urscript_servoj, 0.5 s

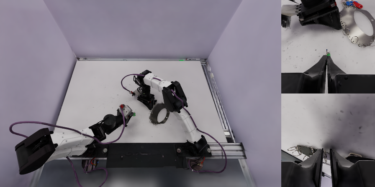R joints 37 144 120 -85 -13 -23, 282 -61 14, -39 -1 -92, 78 -53 -32, 11. L joints -56 62 9 39 -10 -2, 199 60 103, 67 -70 -25, -72 -69 -1, 4. Camera -110 11 854, 52 -1 -86, -1 -100 0
servoj([0.6469, 2.5213, 2.0983, -1.4773, -0.2272, -0.4017]) # right
rq_move(225) # right
servoj([-0.9724, 1.0781, 0.1502, 0.6840, -0.1681, -0.0418]) # left
rq_move(245) # left

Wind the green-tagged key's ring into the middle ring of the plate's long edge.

servoj([0.6197, 2.3919, 1.9691, -1.3601, -0.2765, -0.3971]) # right
rq_move(226) # right
rq_move(255) # left
